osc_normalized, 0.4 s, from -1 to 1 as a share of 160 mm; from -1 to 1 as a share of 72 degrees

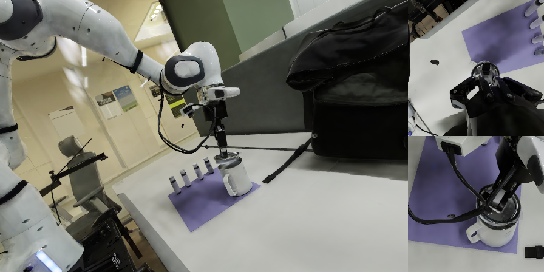R 533 -157 138, -22 0 -98, 52 85 -12, 23. Camera 189 -700 352, 48 85 -20, 76 -52 -39

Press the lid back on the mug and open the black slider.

[0.014, 0.001, -0.086, 0.000, 0.000, 0.000, 1.00]
